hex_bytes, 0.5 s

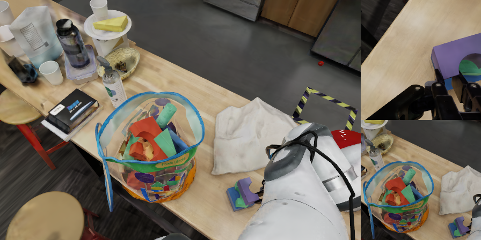R 239 755 213, -51 86 -1, 4 4 100, 19. Camera 882, 0 83 55, 100 0 0

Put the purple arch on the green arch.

7997F888680680A81DFF5
